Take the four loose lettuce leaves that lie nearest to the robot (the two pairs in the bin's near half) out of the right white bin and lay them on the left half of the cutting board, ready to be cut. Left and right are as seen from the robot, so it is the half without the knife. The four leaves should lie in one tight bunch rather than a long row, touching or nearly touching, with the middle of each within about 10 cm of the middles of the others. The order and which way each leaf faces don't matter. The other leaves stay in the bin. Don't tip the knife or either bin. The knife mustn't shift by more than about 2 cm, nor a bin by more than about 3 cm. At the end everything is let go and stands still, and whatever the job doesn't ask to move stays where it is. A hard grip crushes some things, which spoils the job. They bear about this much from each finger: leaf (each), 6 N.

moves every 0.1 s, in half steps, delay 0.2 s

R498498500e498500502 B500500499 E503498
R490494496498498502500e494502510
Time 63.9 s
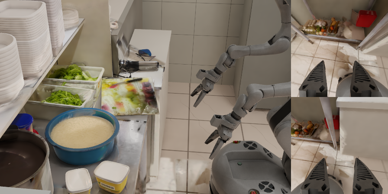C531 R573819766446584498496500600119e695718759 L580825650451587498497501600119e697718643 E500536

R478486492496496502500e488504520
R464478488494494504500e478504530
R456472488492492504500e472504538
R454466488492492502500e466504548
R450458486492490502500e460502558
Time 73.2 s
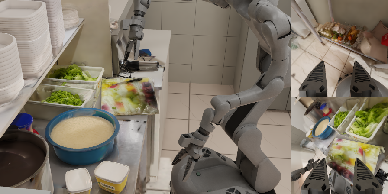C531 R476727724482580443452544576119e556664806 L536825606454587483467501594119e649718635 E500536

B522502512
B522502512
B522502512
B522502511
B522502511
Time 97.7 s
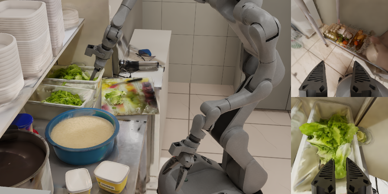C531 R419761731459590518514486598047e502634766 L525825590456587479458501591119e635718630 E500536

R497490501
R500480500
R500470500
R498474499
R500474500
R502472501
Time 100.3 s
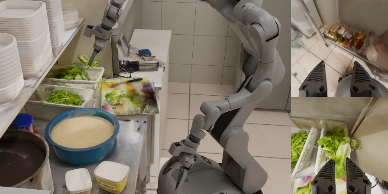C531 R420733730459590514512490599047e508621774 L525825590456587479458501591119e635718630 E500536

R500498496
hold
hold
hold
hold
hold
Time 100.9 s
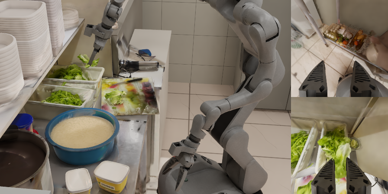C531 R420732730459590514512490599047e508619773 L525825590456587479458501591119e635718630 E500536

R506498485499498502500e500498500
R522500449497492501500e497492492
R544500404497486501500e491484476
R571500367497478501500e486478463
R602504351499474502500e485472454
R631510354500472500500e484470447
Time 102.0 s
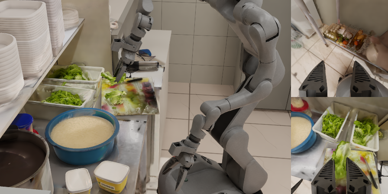C531 R462736685459591500481492598047e504611758 L525825590456587479458501591119e635718630 E500536

R566504489503490499500e499490478
R524500495e500496489
R503498499
R498496499
hold
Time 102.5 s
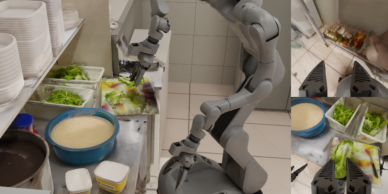C531 R482738681462592498470490595047e503608751 L525825590456587479458501591119e635718630 E500536

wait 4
R501510498
R501524498501502503500
R501534498
R503532499501500503500
R500532500501500503500
R501534503503500503500
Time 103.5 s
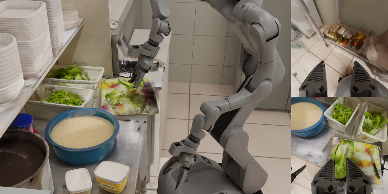C531 R481741680460592498472489595047e502610748 L525825590456587479458501591119e635718630 E500536

R500536504e492516468
R500534504503500503500
R501534503
R503536503501500503500
R501536503
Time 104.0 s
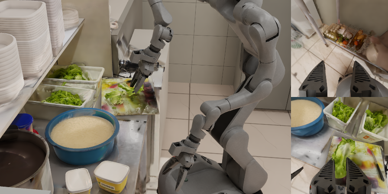C531 R481748680457590500473487595047e500614742 L525825590456587479458501591119e635718630 E500536

R502534501501500503500
R499534502
R497536503
R497536503
R497532501
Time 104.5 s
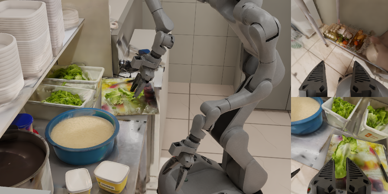C531 R481755680455589500474486596047e498619738 L525825590456587479458501591119e635718630 E500536

R497530503
R494530504
R494528504
R495524502
R496518500
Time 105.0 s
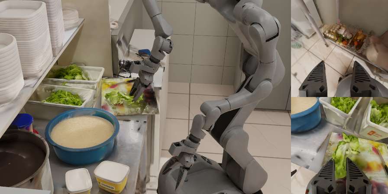C531 R480762681455589501474486596047e497624736 L525825590456587479458501591119e635718630 E500536

R497514501
R499510502
R499508502
R498506499500498500523
R498506499500498500523
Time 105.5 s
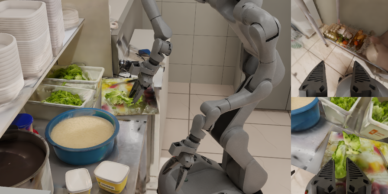C531 R479764681455589501474486596047e497626736 L525825590456587479458501591119e635718630 E500536

R500506500500500500512
R502506501
hold
hold
hold
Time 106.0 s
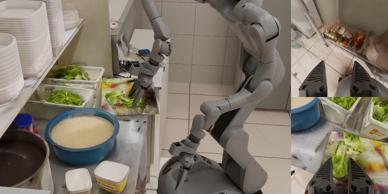C531 R479765681455589501474486596068e497626736 L525825590456587479458501591119e635718630 E500536

R500488500
R500476500
R499472502
R502472501
R503470499
R503472499
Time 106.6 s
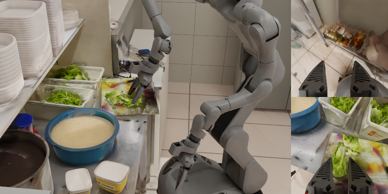C531 R478762681455589500474486596068e497624737 L525825590456587479458501591119e635718630 E500536

R504472500501500498493
R504468500501500498493
R503472499
R503484499
R504494500
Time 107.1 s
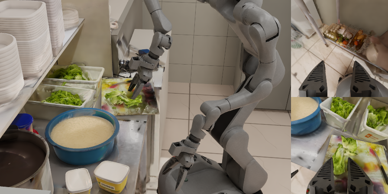C531 R478755681455589500474486596061e498619739 L525825590456587479458501591119e635718630 E500536

R506496501
R506496501
hold
hold
hold
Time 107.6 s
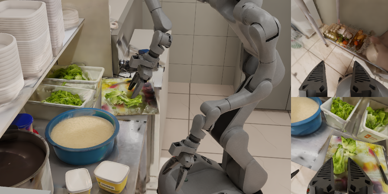C531 R479754681455589500474486596061e499618740 L525825590456587479458501591119e635718630 E500536

hold
R487498499e501498507
R455488498496504500500e501498527
R409474499488510501500e506498555
R370462508483514504500e511500579
R343452534481518503500e519504596
R333446562481522503500e528510606
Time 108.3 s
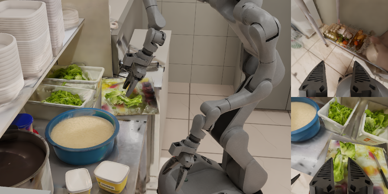C531 R468751681456590498477491597061e500618747 L525825590456587479458501591119e635718630 E500536

R337444593480524502500e536518607
R357452617481524498500e542524604
R386460627482524496500e543530591
R417472621485522495500e541530575
R447486601488516497500e535526555
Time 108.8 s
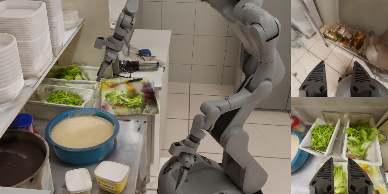C531 R431739700455589492496507600061e507621771 L525825590456587479458501591119e635718630 E500536

R469494565492510499500e522516534
R486498531e510508513
R493500510
R498502505
R498502505
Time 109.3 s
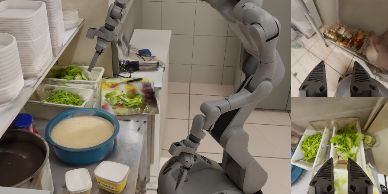C531 R422735716457589489506515599061e513625782 L525825590456587479458501591119e635718630 E500536

R498502505
R498504505
R498502505
R498502504
hold
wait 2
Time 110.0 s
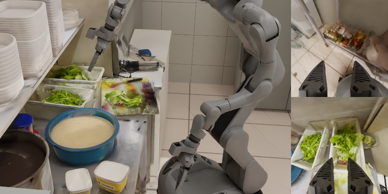C531 R422736717456589489506515599061e513626781 L525825590456587479458501591119e635718630 E500536

R490504502e494502493
R468518503e483510479
R450534500503498499500e468524462
R445548496e464534454
R457556494e468538458
R477548497e480530471
R496528498e492514488
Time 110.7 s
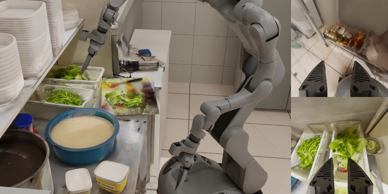C531 R410740716455589489505515599061e508629775 L525825590456587479458501591119e635718630 E500536

R503510497
R502502495
R502502495
R502502495
R502502495
R502502496
hold
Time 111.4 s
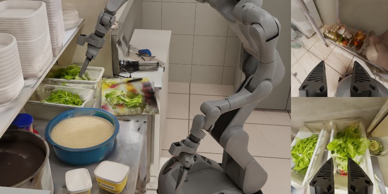C531 R408745716456589490505514599061e506632772 L525825590456587479458501591119e635718630 E500536

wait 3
R496504500
R488508501
R488512503
R488514503
R488514503
R489514504
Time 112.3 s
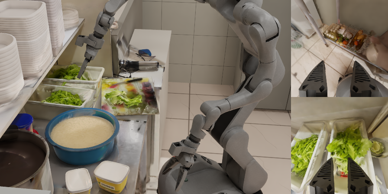C531 R406746716456589490505514599061e505634770 L525825590456587479458501591119e635718630 E500536

R490514502
R489514500
R492514499
R494514499
R492514499
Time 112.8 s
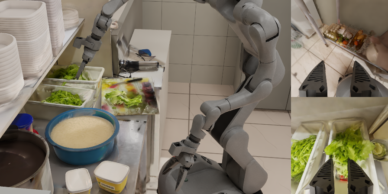C531 R402749717456589490505513599061e503636767 L525825590456587479458501591119e635718630 E500536

R492512499
R495510498e499518497
R496510498e499518497
R499516513
R496510509
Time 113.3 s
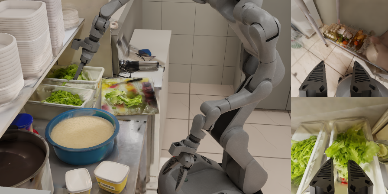C531 R400751715456589489505515599061e502639765 L525825590456587479458501591119e635718630 E500536

R497504503
hold
R500502500498500499489
R500500500498500499489
R499500502500500500495
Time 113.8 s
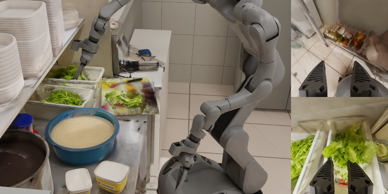C531 R400753717457589490505514599058e502640765 L525825590456587479458501591119e635718630 E500536

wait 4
R500498500
R500494500
R500490500
R507482499
R516478498
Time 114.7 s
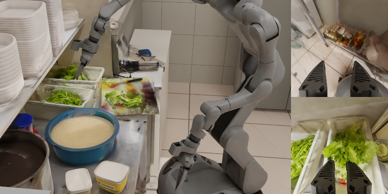C531 R400752717457590489505515599050e502640765 L525825590456587479458501591119e635718630 E500536

R511482500
R510482502
R516480503
R519478502
R510482502
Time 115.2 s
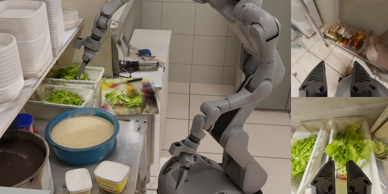C531 R404749716457590489505515599050e504637768 L525825590456587479458501591119e635718630 E500536

R505478502
R509474504
R509470504
R505476504
R505478502
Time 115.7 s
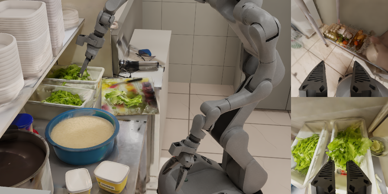C531 R408744715457590489505515599050e506634772 L525825590456587479458501591119e635718630 E500536

R512476503
R512472503502500501500
R505476502
R507476503
R514476504502500501500
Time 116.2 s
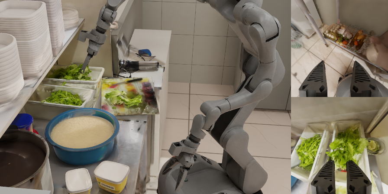C531 R411738715457590489505514599050e508632775 L525825590456587479458501591119e635718630 E500536

R515474500503498499500
R511478500
R513478501
R517478501503500499500
R518474499
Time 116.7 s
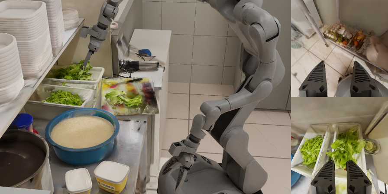C531 R413733716457590490504513599050e509629777 L525825590456587479458501591119e635718630 E500536

R513480499
R513480499
R517480501503498499500
R520476500
R515480500
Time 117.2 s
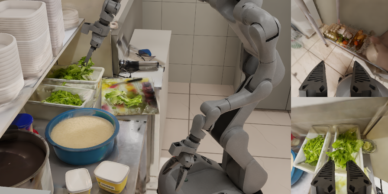C531 R416727716457590491503511599050e511627779 L525825590456587479458501591119e635718630 E500536

R509490500
R506500501
R505502502
R505502502
R504502502
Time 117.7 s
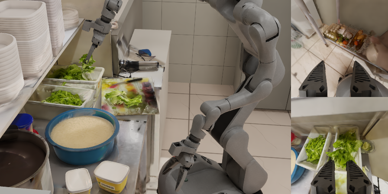C531 R418724715456590492502510599050e512626780 L525825590456587479458501591119e635718630 E500536

hold
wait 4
R507500499e501498503
R530502496503494499500e509494510
R558502488503488497500e517492521
R580500482503482497500e527492529
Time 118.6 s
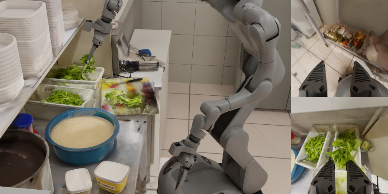C531 R420725716458590492502510600050e513626781 L525825590456587479458501591119e635718630 E500536

R603500473503478497500e534492537
R622498460501474498500e540494539
R632492448498472499500e542498538
R631484440496472500500e541504536
R626482437495472502500e537508531
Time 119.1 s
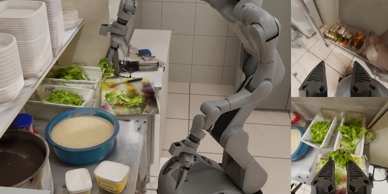C531 R447728711464593488484506599050e520624788 L525825590456587479458501591119e635718630 E500536

R611480441493474501500e531510524
R588480449493480501500e524510519
R551484468495488502500e515506511
R518492484497496503500e507502505
R497492492
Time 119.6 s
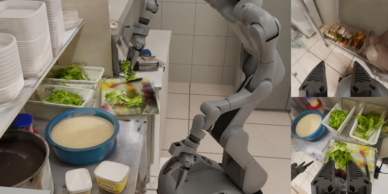C531 R476726699470593478464510593050e527626795 L525825590456587479458501591119e635718630 E500536

R495494496
R495496498
R495498498
R495498498
hold
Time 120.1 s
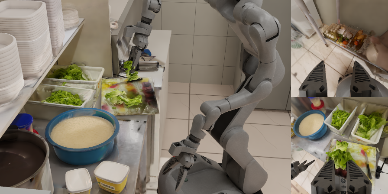C531 R478725698469592477463511592050e528626795 L525825590456587479458501591119e635718630 E500536

hold
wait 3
R501512498
R501524498499498502500
R502530501
R505532502498500499500e502494501
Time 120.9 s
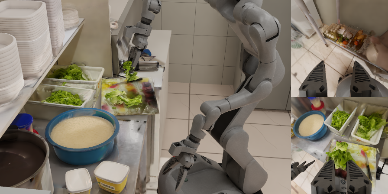C531 R477726697468592477463510592050e528627795 L525825590456587479458501591119e635718630 E500536

R504532502496500498500e502492501
R498526499497498503500
R496524500
R504528500
R505532502498500499500
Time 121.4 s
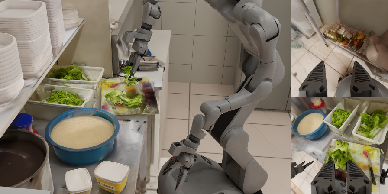C531 R477733697467591474462512592050e528628796 L525825590456587479458501591119e635718630 E500536

R502532501
R504532502497500501500
R501530503
R504530502e498506499
R504532500498500499500
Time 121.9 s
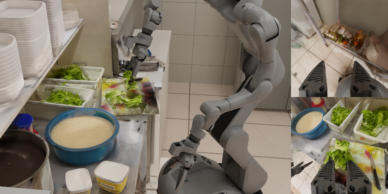C531 R477740697465590473461513591050e528631796 L525825590456587479458501591119e635718630 E500536

R499532502
R500532504
R497530501
R497530497
R497534497e490518493
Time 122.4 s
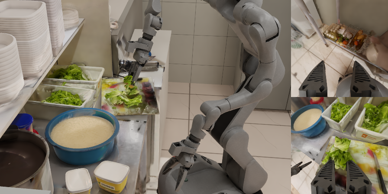C531 R477747697465589471461514591050e527633795 L525825590456587479458501591119e635718630 E500536

R498532499e493522495
R503534503
R498530499
R495524496
R496522498
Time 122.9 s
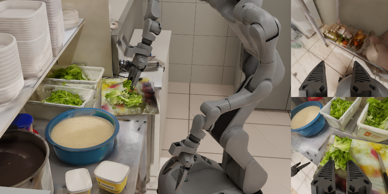C531 R476754695465589471461514591050e524636793 L525825590456587479458501591119e635718630 E500536

R496516498e498514499
R498512499e502516501
R504514506
R501508507
R498502505500500500523
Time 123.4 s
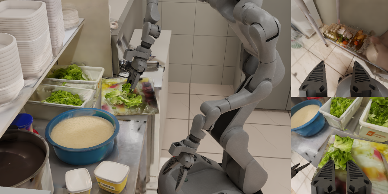C531 R475757693465589471461515591050e522638791 L525825590456587479458501591119e635718630 E500536

R498500504500500500523
R500502504501500498513
R500502504
hold
hold
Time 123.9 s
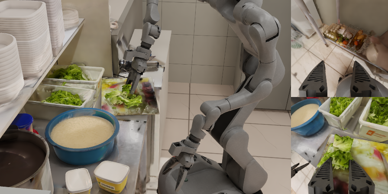C531 R475758694466589471461514591071e522638791 L525825590456587479458501591119e635718630 E500536

hold
R502488501
R502476501
R500470500
R500480500
R500480500
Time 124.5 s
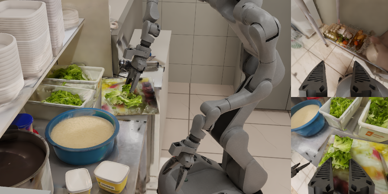C531 R475755694466590471461515591072e523638792 L525825590456587479458501591119e635718630 E500536

R504474502503500499500
R502468501505500498500
R498478499
R497476497504500500484
R500472500505502498484
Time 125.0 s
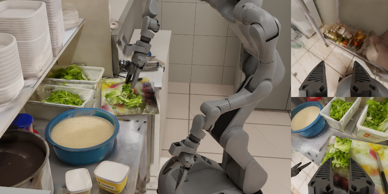C531 R475749694467590473462513591072e523636792 L525825590456587479458501591119e635718630 E500536

R497466497505502498493
R497476497e484468486
R496490498e489476491
R494494499
R496496498
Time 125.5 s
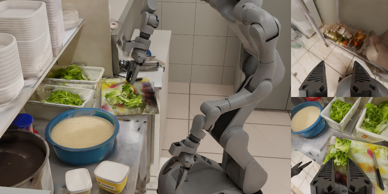C531 R476744694469592477463511592054e521631790 L525825590456587479458501591119e635718630 E500536

hold
hold
hold
hold
hold
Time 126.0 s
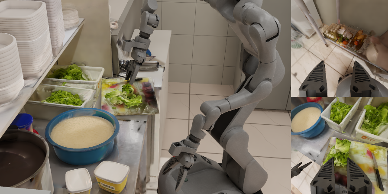C531 R475743694468592477463511592054e520630790 L525825590456587479458501591119e635718630 E500536

R486504511504504500500e494494493
R450510539509512500500e485486485
R404512576516526503500e476478474
R371506601521536503500e470472465
R349490606520542504500e463470455
R341474603518542508500e463470449
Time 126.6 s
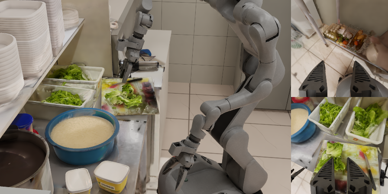C531 R463745704466593488476504597054e517627786 L525825590456587479458501591119e635718630 E500536

R355460587516540509500e464472447
R375454566511536509500e470476450
R405458543505526509500e476484459
R440472522502516505500e487490475
R475488507501506503500e492498488
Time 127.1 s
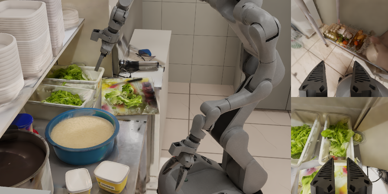C531 R428736725460591512511492599054e509620775 L525825590456587479458501591119e635718630 E500536

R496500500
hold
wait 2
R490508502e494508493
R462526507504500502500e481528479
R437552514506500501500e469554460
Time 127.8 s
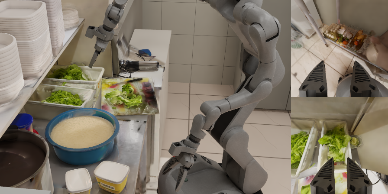C531 R422734727459590514517492598054e507620771 L525825590456587479458501591119e635718630 E500536

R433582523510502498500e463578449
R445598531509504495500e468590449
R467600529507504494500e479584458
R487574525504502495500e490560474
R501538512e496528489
